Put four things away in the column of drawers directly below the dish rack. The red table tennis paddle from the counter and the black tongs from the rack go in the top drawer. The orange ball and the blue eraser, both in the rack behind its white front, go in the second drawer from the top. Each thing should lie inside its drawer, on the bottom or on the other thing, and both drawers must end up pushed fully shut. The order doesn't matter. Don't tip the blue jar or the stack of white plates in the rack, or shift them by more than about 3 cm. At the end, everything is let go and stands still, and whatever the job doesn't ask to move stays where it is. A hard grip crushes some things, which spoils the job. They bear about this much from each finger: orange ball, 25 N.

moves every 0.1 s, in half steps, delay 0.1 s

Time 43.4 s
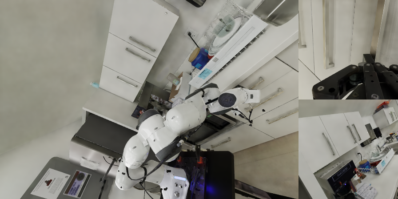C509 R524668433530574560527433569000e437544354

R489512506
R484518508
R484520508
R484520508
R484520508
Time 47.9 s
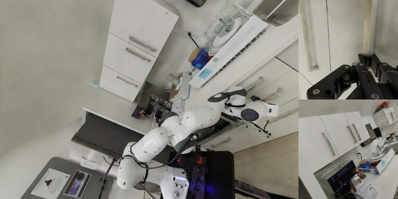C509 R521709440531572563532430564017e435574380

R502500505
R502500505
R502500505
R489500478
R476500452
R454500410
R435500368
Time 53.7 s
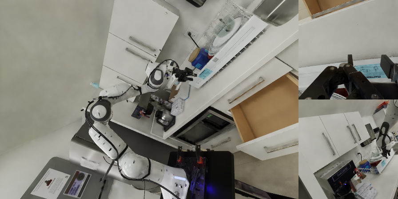C509 R504592470525597502429517569051e399478410

R582518628477480493500
R589528610480486496500
R593534596482490497500
R588542581484492498500
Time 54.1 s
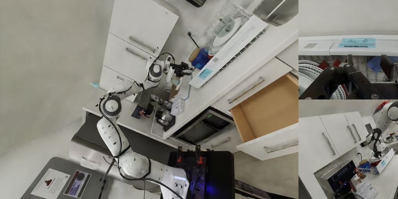C509 R511590492529596498424524560051e405489422

R583546572483492500500
R569566554480492503500
R555584540479494504500
R543592522480494507500
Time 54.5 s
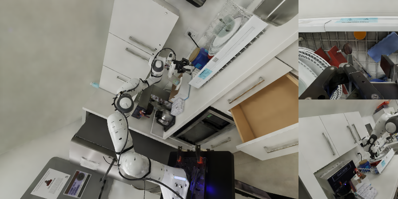C509 R518593505529595493422528556051e411504431

R537594509482496508500
R532572496487498506500
R531550489490498503500
R527532481495498502500
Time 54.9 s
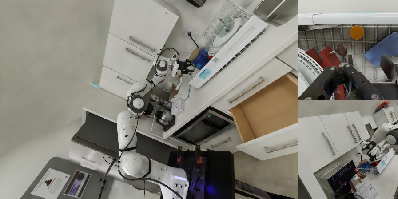C509 R520602510527595487421529553051e415521436

R526522474
R524520469
R520522467494500504500
R518522471
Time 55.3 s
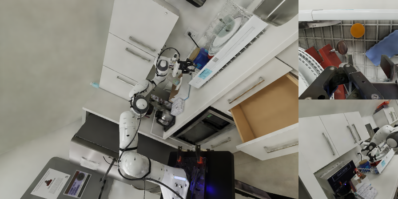C509 R522603510527595486420530553051e417526437

R511520483
R504512495
R497502503
R496496505
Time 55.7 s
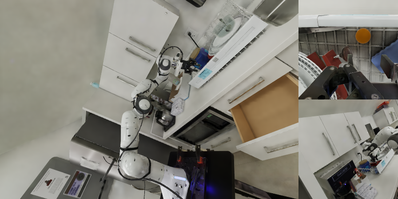C509 R524606506525596485420529552051e418529436

R497492503
R498494499e495486502
Re496486500
hold
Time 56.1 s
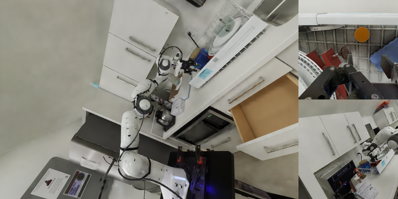C509 R524605507525596485420529552051e418529436

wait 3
R497500497
R497500497
R497502497
hold
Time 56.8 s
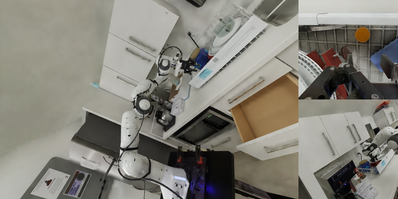C509 R524605507526595485420530552051e418529436

hold
hold
R499496502
R499496502
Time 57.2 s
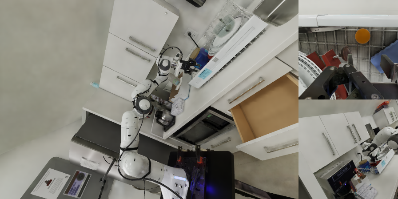C509 R524606506526595484420530551051e418529436

R499496502e498486499
hold
hold
hold
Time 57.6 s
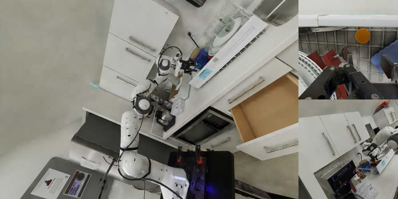C509 R524605506526595484420530552051e418529436

hold
hold
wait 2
R506522500
R510542496503500499500
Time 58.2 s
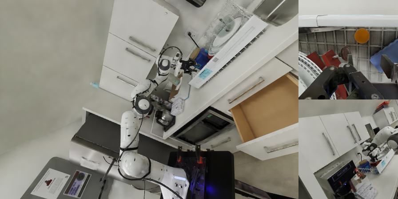C509 R523605506525595484420530552051e418529436

R516564493e510534496
R519578490
R522586487504502500500
R526588489
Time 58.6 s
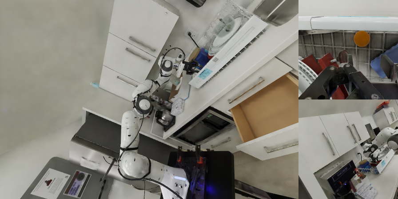C509 R524612505525596485420530552051e418530436

R526584489
R525578493505500498500e515568491
R522564498505500498500e512562492
R519552501505500498500
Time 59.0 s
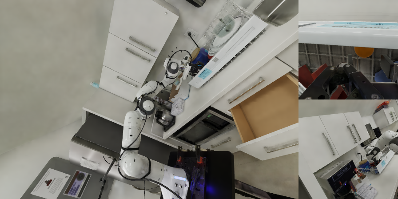C509 R526624502525596485420529552051e420535435

R517544500
R518540499
R516538498
R515538495503500499500
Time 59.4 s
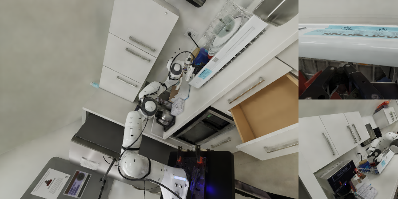C509 R526630501525596485420529552051e421539435

R512528498
R513520501
R513512505
R513510505
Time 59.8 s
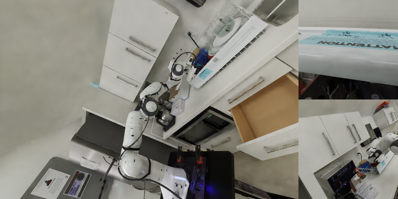C509 R526633500525596485420529552051e421540435

R513510505
R513510505
R514506508503500497488
R515498510503500497488
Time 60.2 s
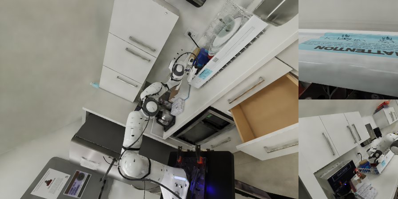C509 R526634499524596484420529552049e421541434

R513492512503500497492
R514490508
R514490508
R514490508
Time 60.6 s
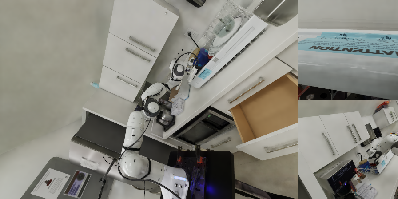C509 R526635500524596485420528553039e421543434

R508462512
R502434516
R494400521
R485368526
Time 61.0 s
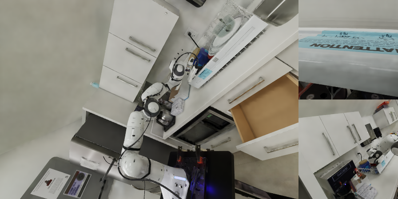C509 R527634500524596485420528553039e421542434

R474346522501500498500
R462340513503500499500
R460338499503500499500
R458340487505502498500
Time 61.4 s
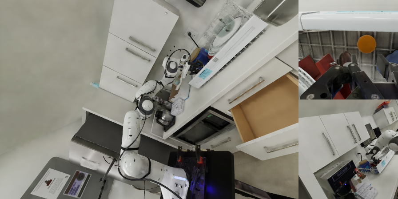C509 R528616506528595490420529553039e420532435

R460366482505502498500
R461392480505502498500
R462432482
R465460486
